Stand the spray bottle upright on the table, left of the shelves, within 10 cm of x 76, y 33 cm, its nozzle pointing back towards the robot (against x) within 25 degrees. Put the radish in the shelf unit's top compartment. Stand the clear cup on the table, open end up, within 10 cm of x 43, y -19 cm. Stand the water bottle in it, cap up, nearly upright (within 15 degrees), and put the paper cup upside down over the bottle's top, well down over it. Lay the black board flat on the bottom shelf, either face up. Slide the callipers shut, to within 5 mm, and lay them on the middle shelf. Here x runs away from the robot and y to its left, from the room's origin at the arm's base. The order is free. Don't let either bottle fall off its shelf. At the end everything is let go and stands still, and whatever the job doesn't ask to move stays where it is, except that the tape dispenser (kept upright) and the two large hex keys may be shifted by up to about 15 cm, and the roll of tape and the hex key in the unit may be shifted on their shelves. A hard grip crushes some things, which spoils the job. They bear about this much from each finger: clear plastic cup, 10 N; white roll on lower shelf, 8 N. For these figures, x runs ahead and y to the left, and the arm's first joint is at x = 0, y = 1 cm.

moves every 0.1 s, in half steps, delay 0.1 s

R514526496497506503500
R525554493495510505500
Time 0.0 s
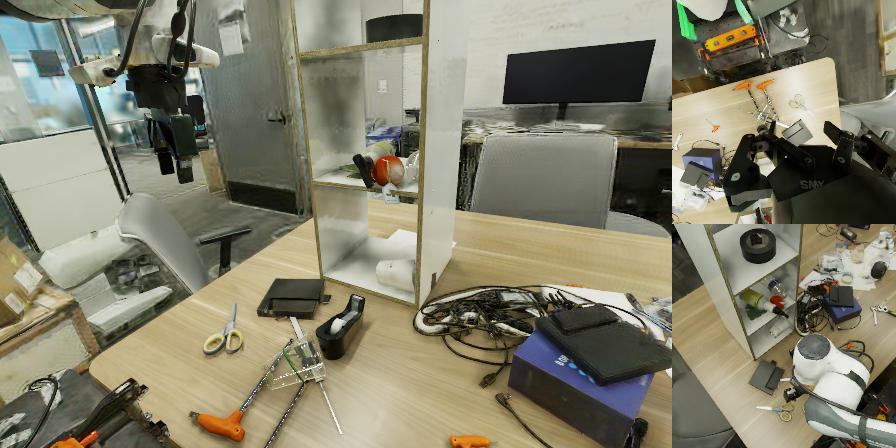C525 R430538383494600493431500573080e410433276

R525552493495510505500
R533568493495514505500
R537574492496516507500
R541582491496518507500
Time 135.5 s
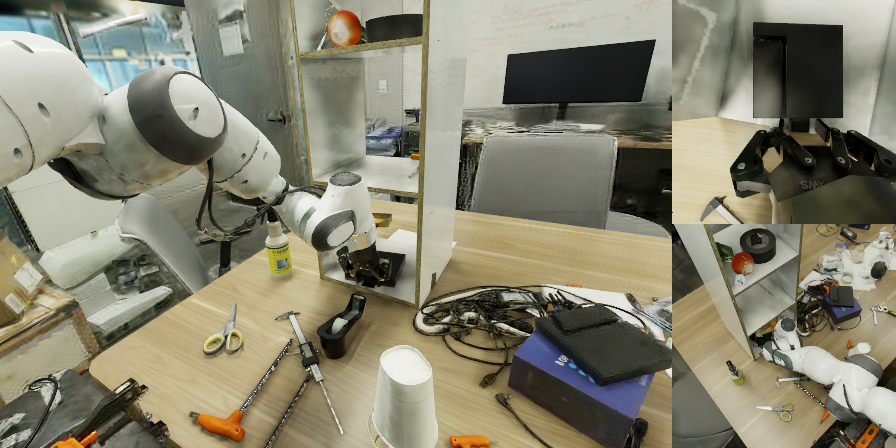C525 R513636443512595528592500462055e441514349

R498504494
R498502494
R500502494
R501500496
hold
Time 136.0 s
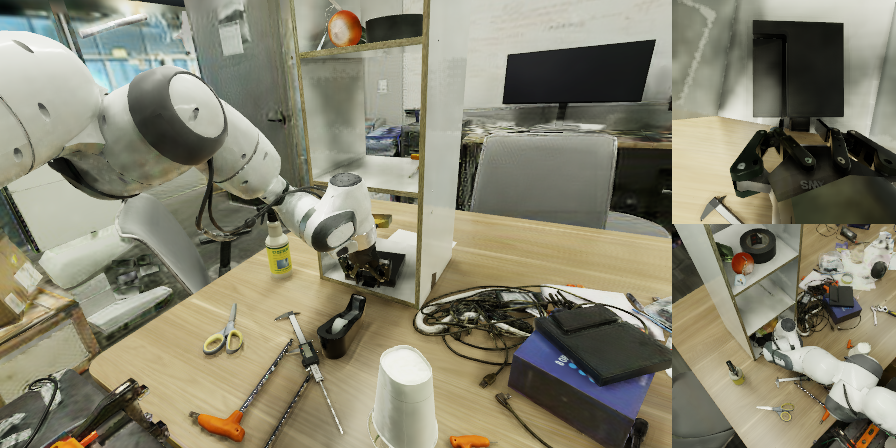C525 R513636442512595528592500462055e441514349

hold
R487484476
R473470455
R471468454
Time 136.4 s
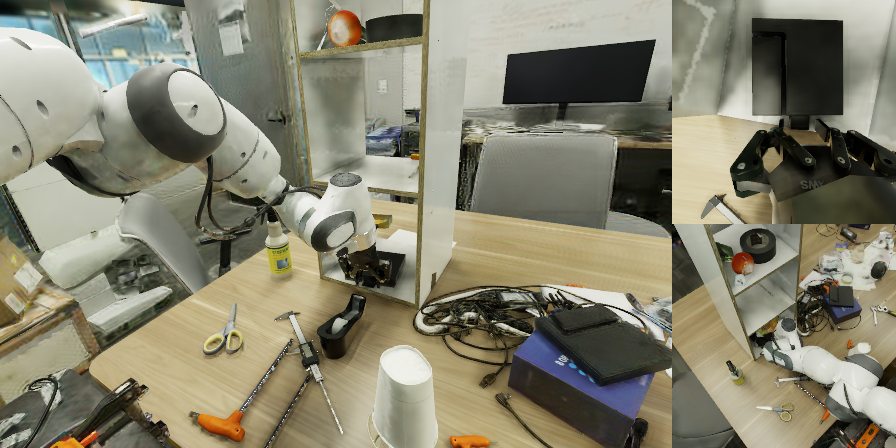C525 R512636441511595528592500461055e441512349

R463456442499494498525
R456450431499488496525
R465458439499488496522
R466456437496476493514
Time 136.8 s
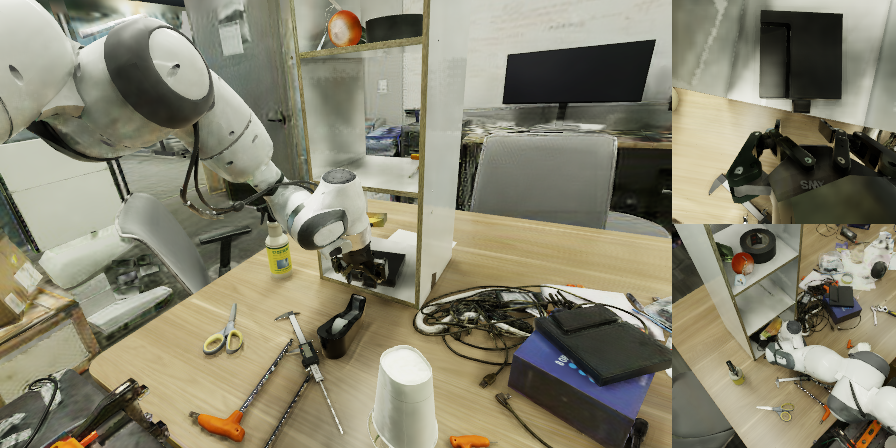C525 R508631434510595529593501464070e439501348

R468454434495464491505
R472454435497454488500
R476454436497448488500
R484456440497446488500
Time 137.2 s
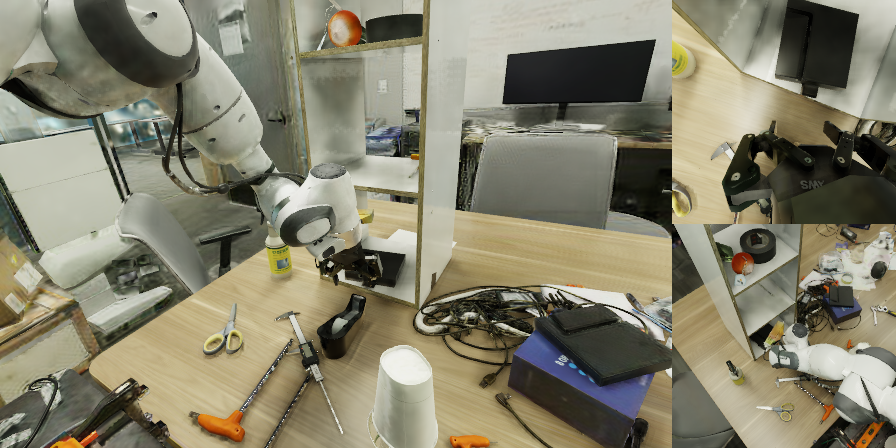C525 R501626427508596528598497482080e439489345

R489458445497446488500
R495462450495446489500
R499466452494444487500
R502470456494444487500
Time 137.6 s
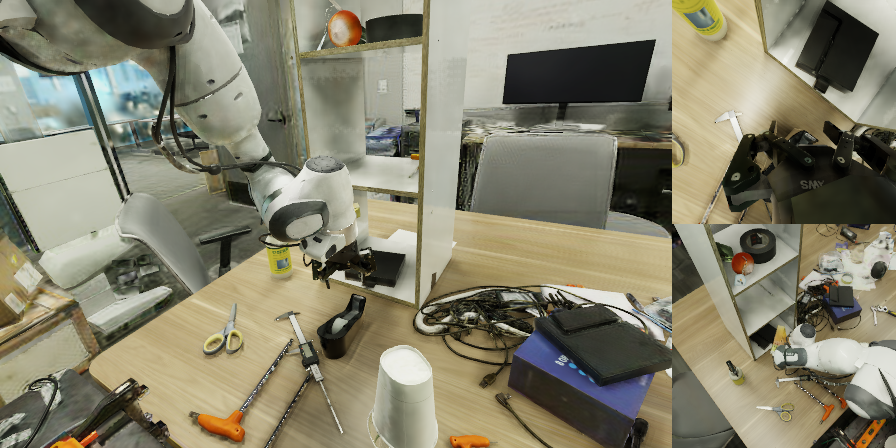C525 R497621420503596529599494510080e442480340

R505474457494444487500
R508478461494446487500
R508480462494446487500
R511484464495446489500
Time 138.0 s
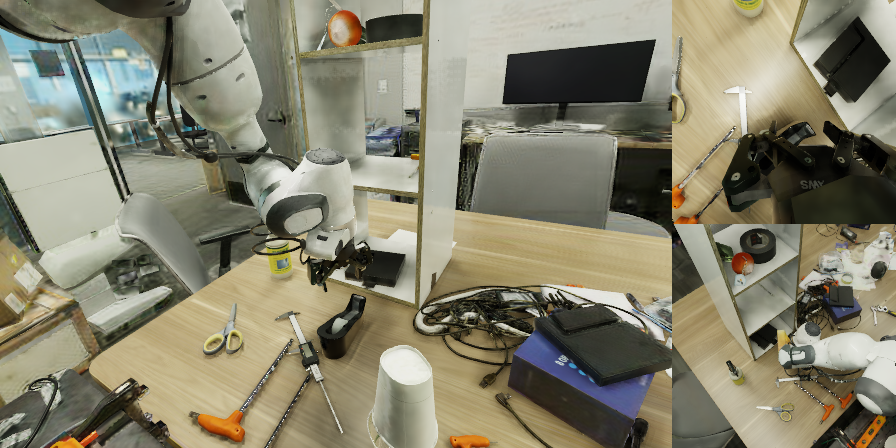C525 R495617415500596527592490538080e445474336

R511486464495446489500
R513488465495444489500
R513488465494444491500
R514490467494446491500
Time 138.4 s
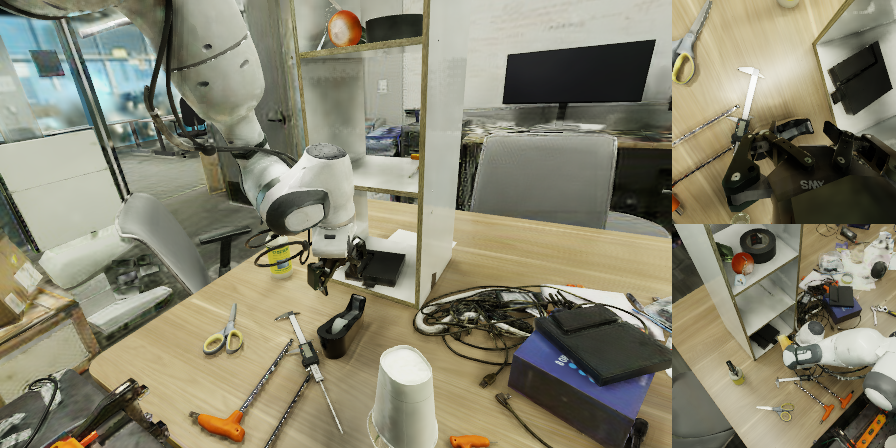C525 R493615411498597525577486562080e447470332

R514490467494446491500
R514492467494446491500
R514494467492446492500
R514494469492446492500
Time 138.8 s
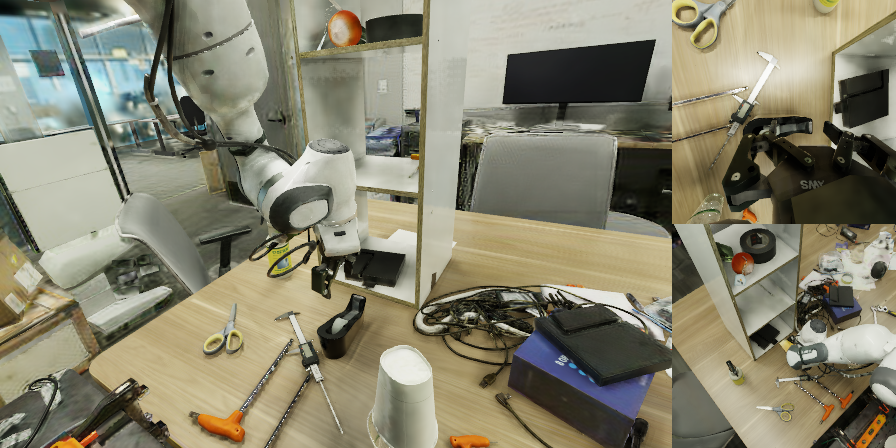C525 R492613408495597522555484582080e449468329

R517496471492446492500
R517498472492446494500
R519498472492446494500
R520500474492446492500
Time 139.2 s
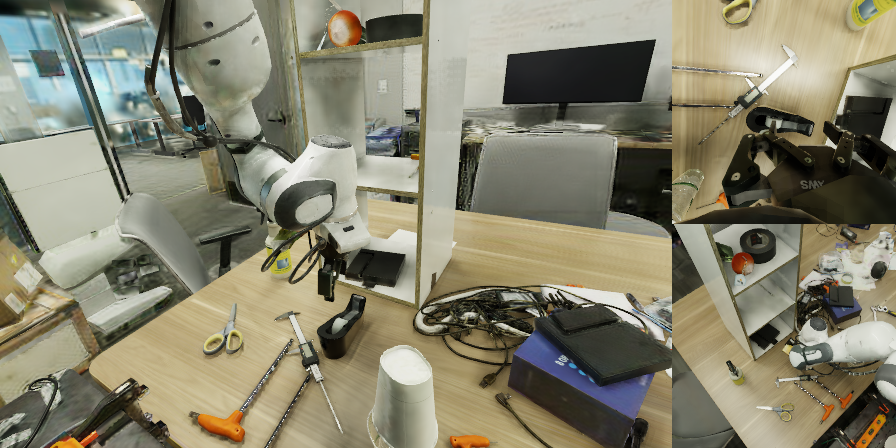C525 R491612405493598518529485594080e450466327

R522500473494446491500
R520502474494446491500
R520504476492446492500
R522504475492446492500
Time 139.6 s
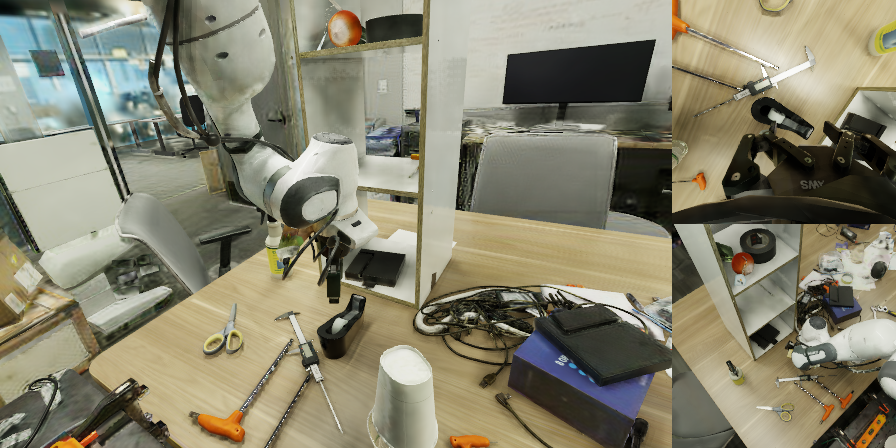C525 R491612402493599514501486599080e452465325

R525504477492446492500
R525506479494446491500
R526506481494446491500
R526508481492446492500
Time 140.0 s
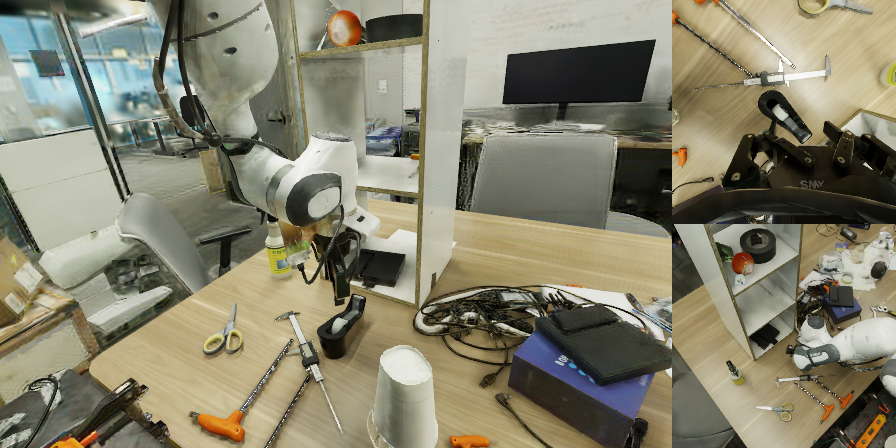C525 R491612400493599509472489595080e453465324

R526508482492448492500
R527510484492448492500
R528510488494448491500
R530512490493446489500
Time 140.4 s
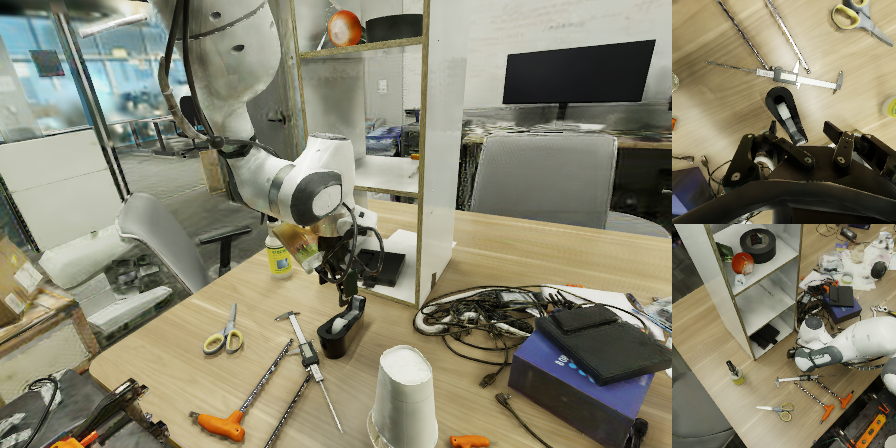C525 R490613398495600505446493584080e453465324

R530514490493446489500
R531516492493446489500
R531518492494448491500
R531518494494464493500
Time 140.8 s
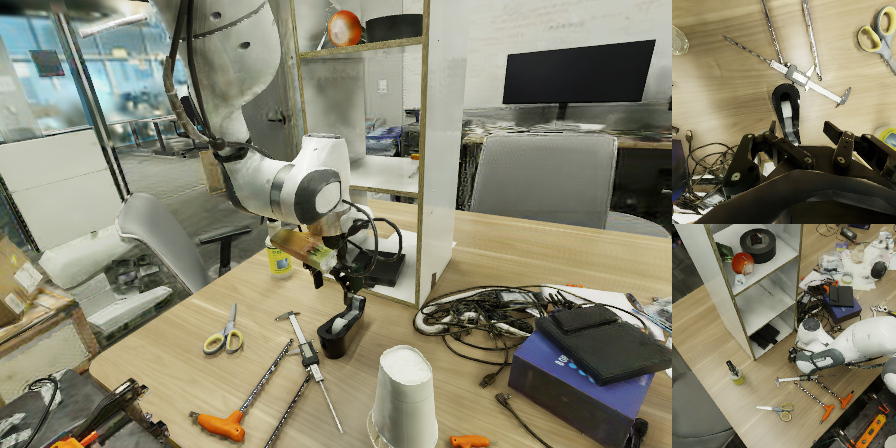C525 R490613398498600502424497565080e454465323

R531518494495480495500
R532518495495492497500
R530518496
R531516498
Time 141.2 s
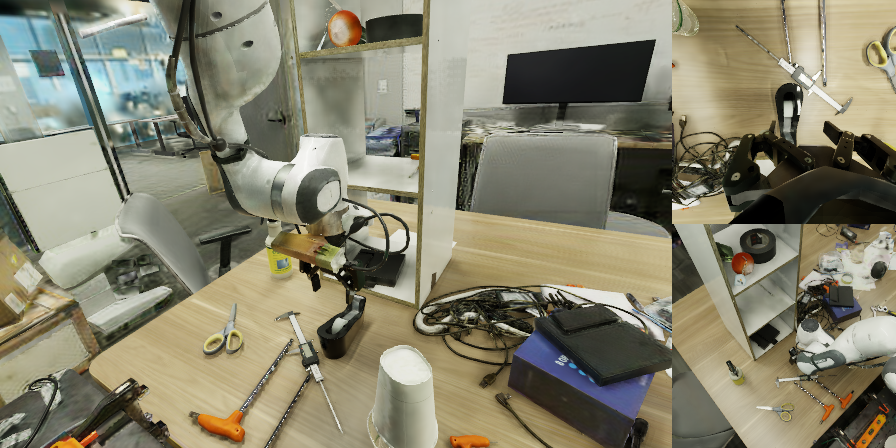C525 R490613397499600501416499555080e454465323

R532516497
R530516502
R524514504
R514510506
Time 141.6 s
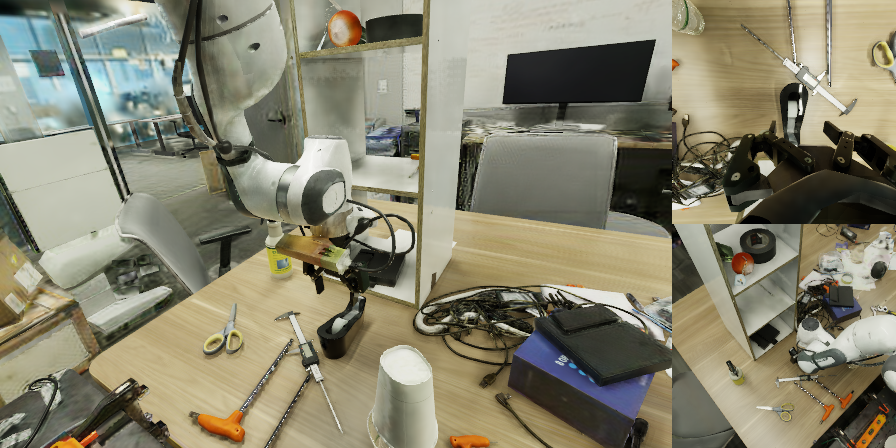C525 R493614396500600500416500554080e455466323

R505506505
hold
hold
R498494499
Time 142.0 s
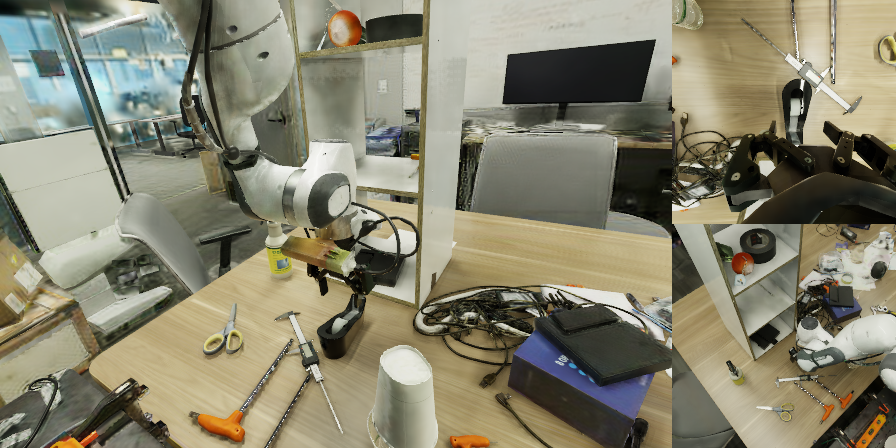C525 R494616397500600500416500554080e456468324

R498494499
R498496499
R498496499
R499496496
R499494496
